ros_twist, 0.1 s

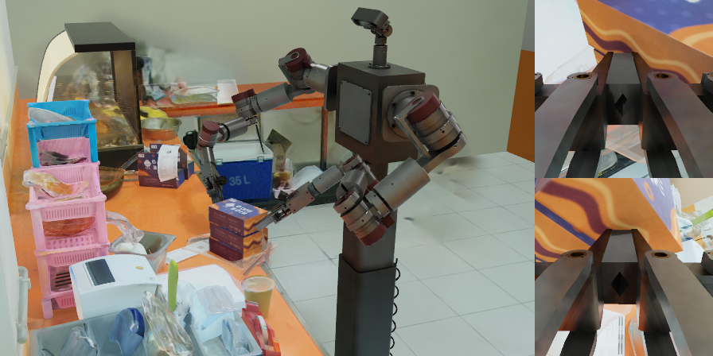R 457 -138 142, 13 93 -34, 52 23 82, 0. L 367 50 145, 70 -35 -62, -46 -89 -2, 0. Camera 936 1678 932, -32 -88 -34, -94 34 0

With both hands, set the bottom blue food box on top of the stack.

right_twist: {linear: {x: 0.008, y: 0.002, z: -0.004}, angular: {x: 0.00, y: 0.00, z: 0.00}}
right_gripper: {position: 0.000}
left_twist: {linear: {x: 0.002, y: 0.001, z: -0.007}, angular: {x: 0.00, y: 0.00, z: 0.00}}
left_gripper: {position: 0.000}
